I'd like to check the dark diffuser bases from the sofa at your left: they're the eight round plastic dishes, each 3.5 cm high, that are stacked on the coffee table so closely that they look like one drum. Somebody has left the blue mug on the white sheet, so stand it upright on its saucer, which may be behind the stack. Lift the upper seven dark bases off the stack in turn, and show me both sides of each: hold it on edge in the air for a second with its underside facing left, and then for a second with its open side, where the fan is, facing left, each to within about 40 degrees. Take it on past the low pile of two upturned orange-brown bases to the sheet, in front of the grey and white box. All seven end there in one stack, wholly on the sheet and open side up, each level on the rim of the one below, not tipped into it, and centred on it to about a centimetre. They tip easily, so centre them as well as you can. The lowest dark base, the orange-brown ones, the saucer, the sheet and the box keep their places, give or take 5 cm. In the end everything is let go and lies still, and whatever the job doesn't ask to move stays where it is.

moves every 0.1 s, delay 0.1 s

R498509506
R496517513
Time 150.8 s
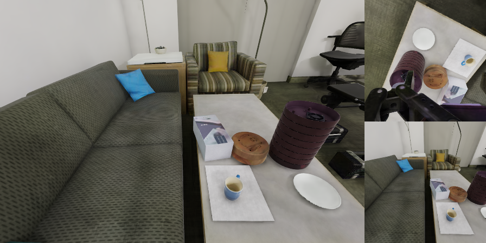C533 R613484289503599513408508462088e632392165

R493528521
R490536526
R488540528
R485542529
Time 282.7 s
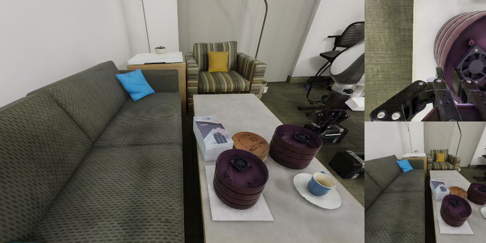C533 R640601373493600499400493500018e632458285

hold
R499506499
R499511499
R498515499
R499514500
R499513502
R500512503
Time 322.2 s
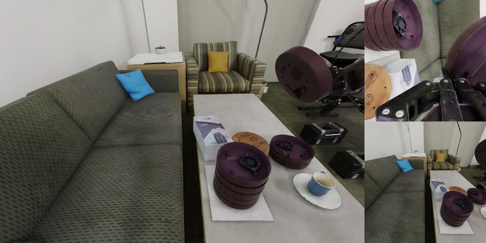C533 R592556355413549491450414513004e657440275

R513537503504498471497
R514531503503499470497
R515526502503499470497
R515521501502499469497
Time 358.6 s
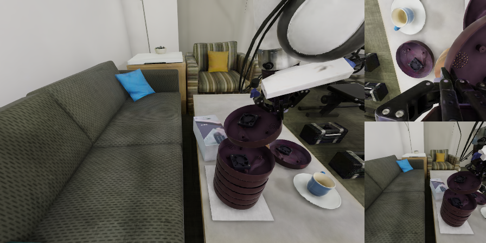C533 R569565341529595506405528516004e580421258

R497517472497502520497
R499515477498502517497
R499514481499502515497
R498515481498501514497
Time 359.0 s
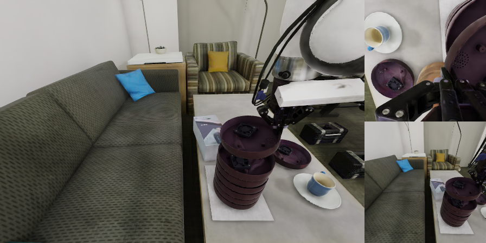C533 R565572335511599503402510516004e588419262

R502512485499501510497
R505512489499501508497
R505512492500502507497
R505514493500502506497
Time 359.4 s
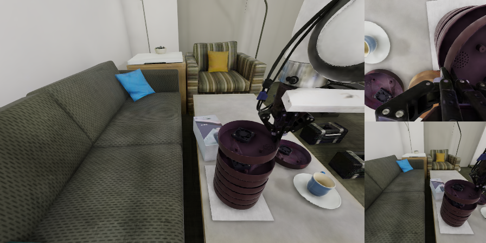C533 R564575332501600501401501516004e592420265

R506515493500502505497
R507516494500501505497
R507517494500501505497
R508516495500502505497
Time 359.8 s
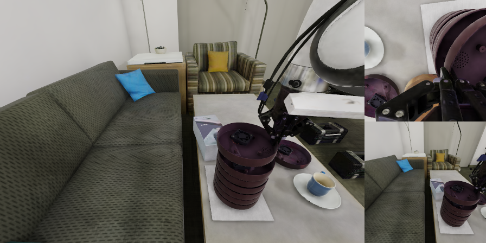C533 R563578331496600500401496516004e595421268

R508514495500502503497
R509511496
R508509496
R507507497
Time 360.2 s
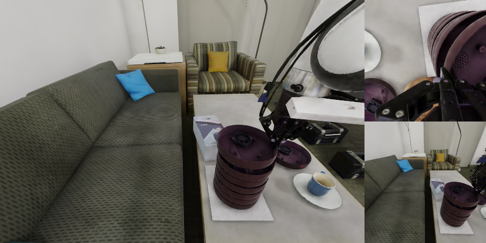C533 R563580330494600500402494516004e597422269

R507507497
R508507498
R508507498
R508506497
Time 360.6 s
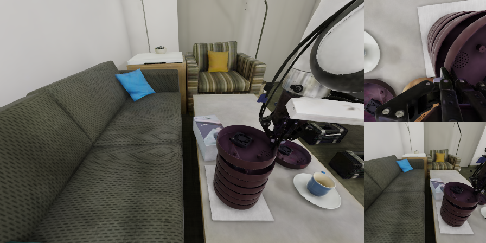C533 R563580330493600500402494517004e597423269

R507504498
R506502499
R503500500
hold
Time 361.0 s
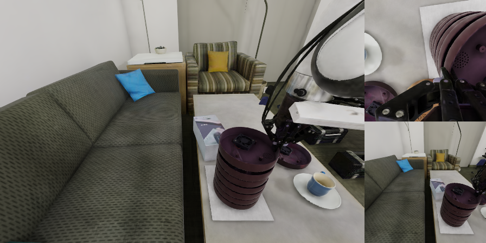C533 R565582329493600500402494518004e597423270

hold
R499498500
R499498500
R499498500
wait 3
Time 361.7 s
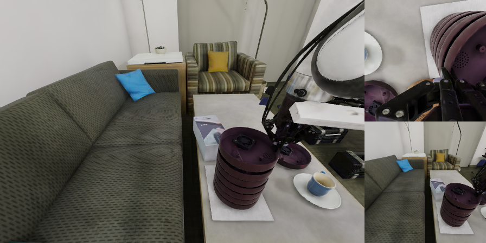C533 R565582329494600500402494517004e596423270

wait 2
R500501500
R500505500
R500505500
R500508500
R500511500
R500512500
R500511500
R499510501
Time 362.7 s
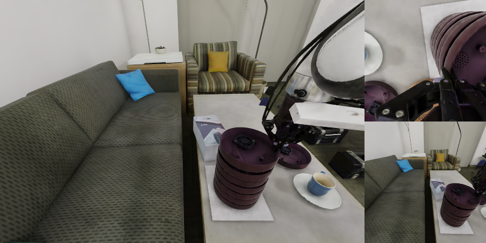C533 R565582329494600500402494518004e596424270

R499509501
R499508502
R499508502
R499508502
R498506502
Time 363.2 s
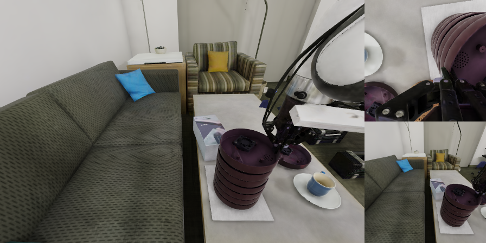C533 R565584329494600500402494518004e596424270

R498504502
R498502501
R499502500
hold
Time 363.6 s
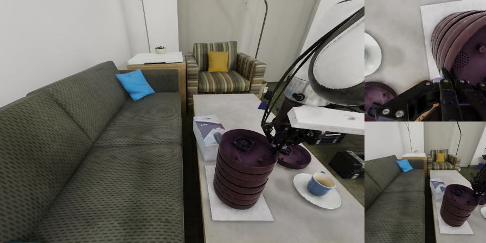C533 R565584330494600501402494518004e596425271

hold
hold
R499501499500500500515
R499501499500500500515
R499501499500500500513
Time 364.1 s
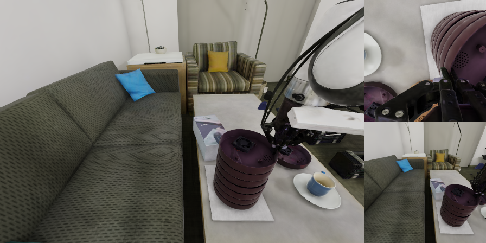C533 R565585329494600501402494518014e596426271

R500499500
R500498500
R501497501
R501497500
R501498500
R501498499
R501498499
R501498499
R501486499
R501473499
R501460499
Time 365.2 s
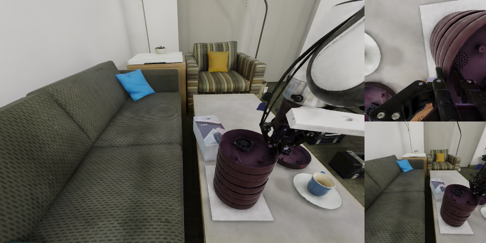C533 R564584331493600502402493517018e596424270

R503451495
R512448489
R520449485
R532456481497500499500
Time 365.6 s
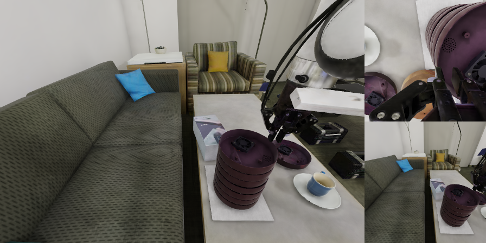C533 R564571333493600504402492518018e598417266

R540462479497500499500
R547470478497499499500
R549474478497498499500
R536481480497498500500
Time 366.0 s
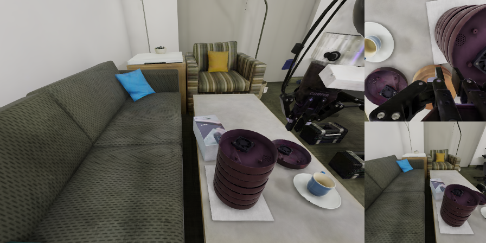C533 R576563330493600504402493519018e604408261

R531484481497498500500
R526485482497498500500
R525487483497498500500
R519488485497498500500
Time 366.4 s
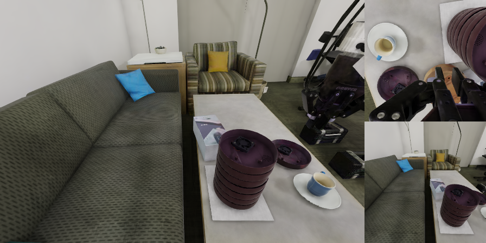C533 R584560328494600503402493519018e608404258

R517489486
R514490487
R514491487
R513492488
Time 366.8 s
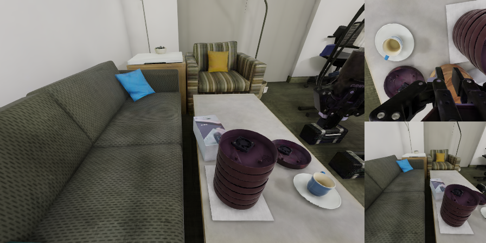C533 R589558326494600503402494519018e611403257

R512492488
R511492489
R511492489
R509492489
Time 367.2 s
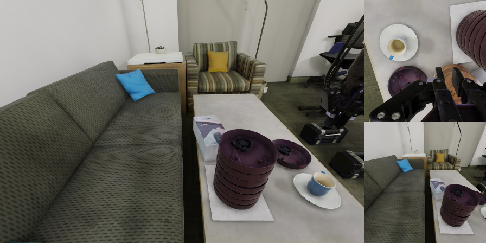C533 R592557325494600503402494519018e612402256

R507493490
R504493491
R502494491
R501495492
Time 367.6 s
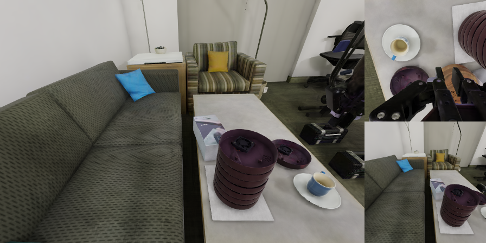C533 R593557325494600503402494519018e613401255

R501495492
R502495492
R502495493
R502496495
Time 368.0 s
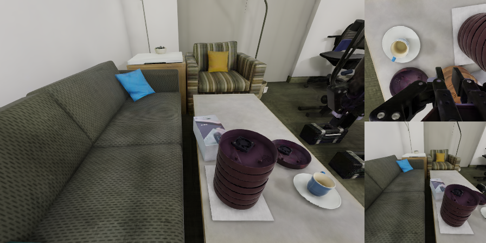C533 R594556324494600501402494518018e613400255

R501497497
hold
hold
hold
